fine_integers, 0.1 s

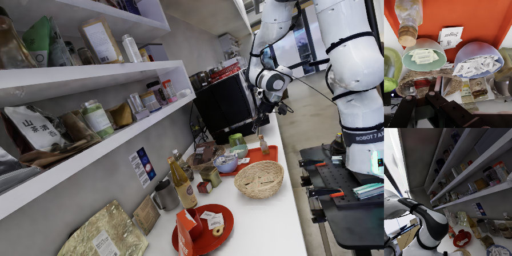R 370 -322 200, 67 1 -74, 12 99 12, 82. Camera 236 756 552, 40 -89 -20, -88 -31 -37
37015,-32208,19977,1962,24013,903,8173

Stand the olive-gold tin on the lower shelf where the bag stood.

42565,-30129,14804,4149,25287,197,8098
